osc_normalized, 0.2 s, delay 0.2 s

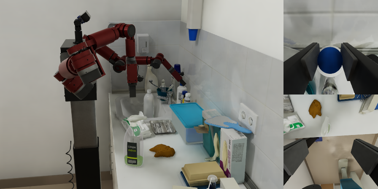R 265 -501 412, 3 -1 -100, -6 -100 1, 78. L 729 274 187, 67 1 -75, 1 -100 0, 34. Camera 138 -1767 859, 13 93 -34, 99 -13 0

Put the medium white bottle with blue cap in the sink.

[0.087, 0.088, -0.013, 0.001, 0.002, -0.439, -0.99, -0.002, 0.003, 0.319, 0.000, 0.000, 0.000, 1.00]
